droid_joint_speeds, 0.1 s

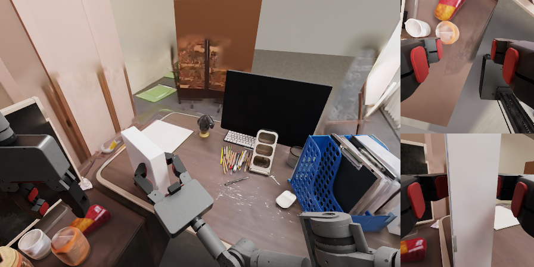R joints -53 114 -10 -18 81 -52 -19, 670 203 265, 76 63 17, 64 -77 0, 34. L joints -149 -62 126 -113 -72 133 -65, 463 436 262, 2 1 -100, -2 -100 -1, 106. Torso joints 592. Base. Camera 132 -1 810, 80 1 -60, 0 -100 -1

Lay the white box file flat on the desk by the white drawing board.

[-0.20, 0.01, 1.78, 0.06, -1.99, 0.46, 0.20, 0.77, -0.08, -0.01, -0.01, 0.03, -0.05, 0.03, 0.00, 0.00, -0.050, 0.000, 0.000, 0.00]
